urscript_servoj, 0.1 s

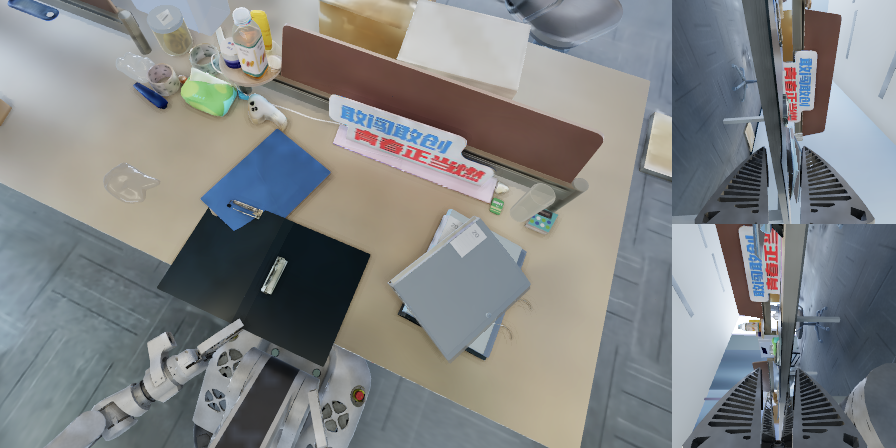R joints -116 -14 5 -85 71 -29 59, 119 -113 5, 79 61 0, 0 0 -100, 42. L joints 112 16 2 -86 -82 16 -50, 187 129 4, 87 -49 -1, -2 -5 100, 45. Base. Camera 212 -126 949, 32 14 -93, 41 -91 0
servoj([-2.0213, -0.2392, 0.0898, -1.4907, 1.2466, -0.5074, 1.0301]) # right
rq_move(165) # right
servoj([1.9572, 0.2810, 0.0405, -1.5026, -1.4288, 0.2809, -0.8773]) # left
rq_move(159) # left
set_base([0.000, 0.000, 0.0000])

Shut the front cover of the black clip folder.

servoj([-2.0217, -0.2392, 0.0898, -1.4918, 1.2473, -0.5074, 1.0296]) # right
rq_move(161) # right
servoj([1.9930, 0.2784, 0.0062, -1.5416, -1.3972, 0.2040, -0.8562]) # left
rq_move(154) # left
